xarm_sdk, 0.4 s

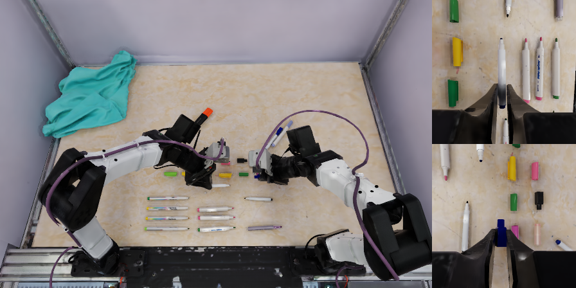R 233 -134 79, 14 75 -64, 98 -2 19, 14. L 216 18 71, -17 -70 -70, -97 -1 24, 8. Camera -156 -26 969, 49 2 -87, 0 -100 -3
right.set_servo_cartesian([233.4, -134.4, 78.7, 163.2, -47.9, 101.7])
right.set_gripper_position(141)
left.set_servo_cartesian([215.9, 18.3, 71.1, 161.0, -42.3, -76.3])
left.set_gripper_position(82)

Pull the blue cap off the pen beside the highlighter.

right.set_servo_cartesian([302.2, -62.8, 82.9, 174.8, -49.0, 93.3])
right.set_gripper_position(0)
left.set_servo_cartesian([197.8, 21.2, 74.2, 171.6, -44.1, -84.4])
left.set_gripper_position(0)
